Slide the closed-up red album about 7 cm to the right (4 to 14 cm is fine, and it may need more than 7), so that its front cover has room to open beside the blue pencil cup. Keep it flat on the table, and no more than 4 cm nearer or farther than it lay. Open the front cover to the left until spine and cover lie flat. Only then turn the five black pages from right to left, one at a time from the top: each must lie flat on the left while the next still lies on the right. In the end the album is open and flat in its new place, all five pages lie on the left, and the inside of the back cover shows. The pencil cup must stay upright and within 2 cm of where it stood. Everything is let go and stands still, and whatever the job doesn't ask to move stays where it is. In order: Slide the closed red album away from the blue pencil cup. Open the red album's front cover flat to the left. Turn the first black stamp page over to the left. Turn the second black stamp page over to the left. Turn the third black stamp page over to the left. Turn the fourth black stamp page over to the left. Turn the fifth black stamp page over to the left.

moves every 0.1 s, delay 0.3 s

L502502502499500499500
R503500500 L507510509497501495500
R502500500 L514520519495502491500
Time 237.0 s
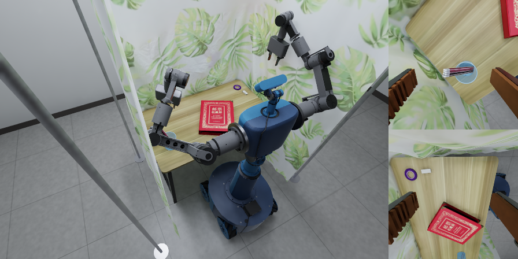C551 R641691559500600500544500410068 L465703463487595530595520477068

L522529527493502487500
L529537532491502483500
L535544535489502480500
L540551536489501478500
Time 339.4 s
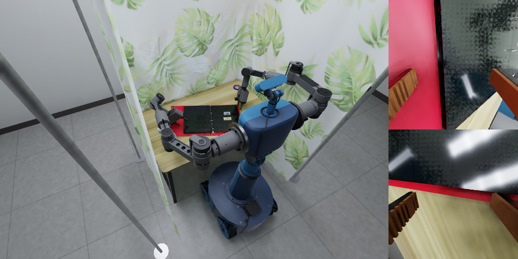C551 R596779537487592463493537593068 L484780498563575518576435502068

R498489501496499506500
R498489501496499505500
R497489500497499505500
R497488500497498505500
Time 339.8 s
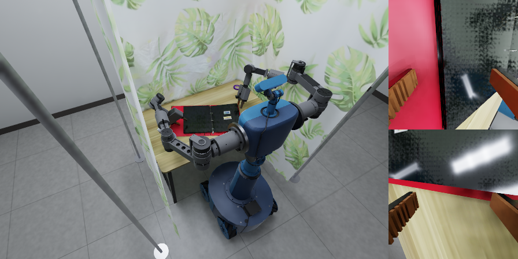C551 R596774537481589458489541591068 L483780498563575518576435502067

R498488500496498505500
R497489500496499506500
R497489500497499506500
R497489500498499506500
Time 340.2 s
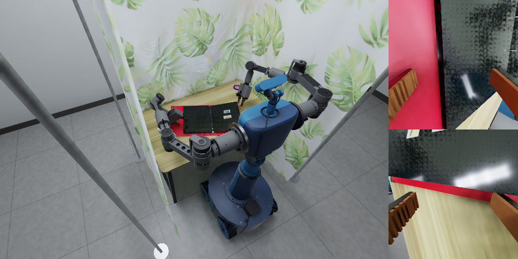C551 R595770537476585453484544588068 L483780498563575518576435502067

R496490500498499506500
R496490501497499505500
R497491501497499505500
R493485500497499508500
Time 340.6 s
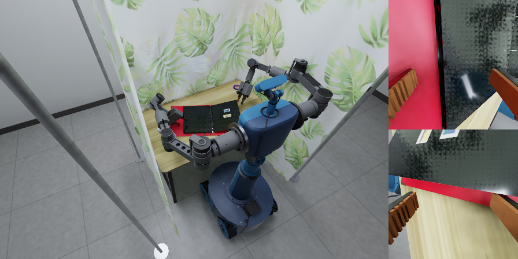C551 R594765537469581449479546586068 L483780498563575518576435502067

R490479501496498511500
R488477501498499509500
R485476499500501507500
R483477499502502506500
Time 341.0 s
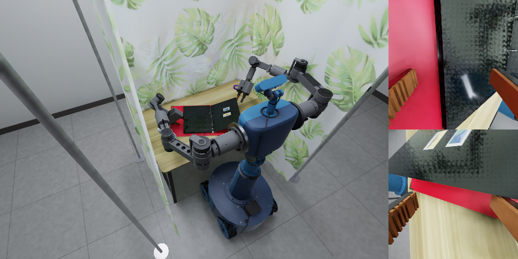C551 R591759538461574445471547583068 L483780498563575518576435502067

R482479499503502504500
R489488500
R497497500
hold
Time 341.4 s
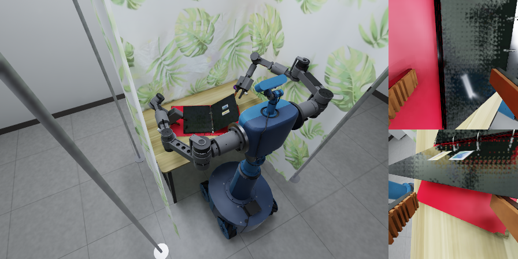C551 R584750537454571447469543585068 L483780498563575518576435502067

hold
hold
hold
R487489499502502503500 L508483500499500500500
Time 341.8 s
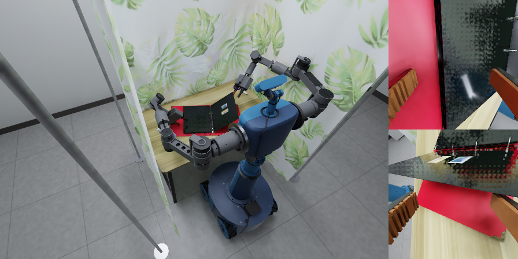C551 R583748537454572448469542585068 L483780498563575518576435502067

R474479499505503505500 L516464501498501499500
R477483499504503504500 L514471501
R484491498503502502500 L511486501
R487494498503502501500 L510491500
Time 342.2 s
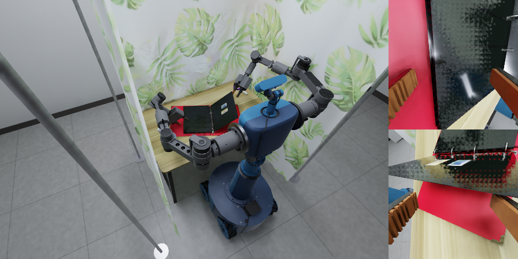C551 R578744537450571451470539587068 L487774498564575516576435503068

R488494499503502502500 L510491500
R488493499503501502500 L510491501500501500500
R490495500 L509493501
R489496499502502501500 L509493500499501499500
